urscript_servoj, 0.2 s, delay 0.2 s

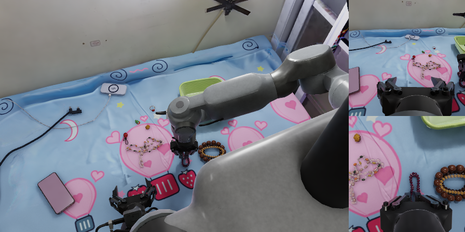R joints -5 71 -67 85 149 7 71, 364 13 12, 1 0 -100, -36 -93 0, 10. L joints 111 -75 -32 -125 -9 20 0, 302 218 130, 81 -11 -57, -13 -99 1, 89. Camera -52 227 1041, 49 -21 -85, -39 -92 0
servoj([-0.0830, 1.2391, -1.1767, 1.4788, 2.6089, 0.1249, 1.2363]) # right
rq_move(226) # right
servoj([1.9383, -1.3040, -0.5637, -2.1811, -0.1642, 0.3408, 0.0011]) # left
rq_move(0) # left

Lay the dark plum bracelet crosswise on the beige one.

servoj([-0.0983, 1.2386, -1.1587, 1.4728, 2.6004, 0.1126, 1.2422]) # right
rq_move(255) # right
